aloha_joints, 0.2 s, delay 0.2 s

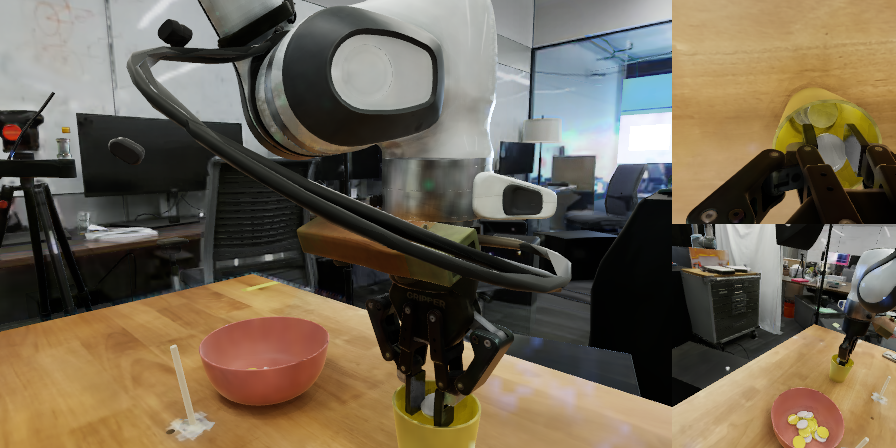R joints -6 26 -8 -122 7 148 -21, 554 -136 81, 0 0 -100, -4 100 0, 28. Camera 270 -352 296, 63 76 -14, 77 -64 -2
[-0.102, 0.455, -0.138, -2.131, 0.116, 2.585, -0.366, 0.32]

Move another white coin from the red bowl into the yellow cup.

[-0.105, 0.502, -0.133, -2.115, 0.121, 2.622, -0.368, 0.47]
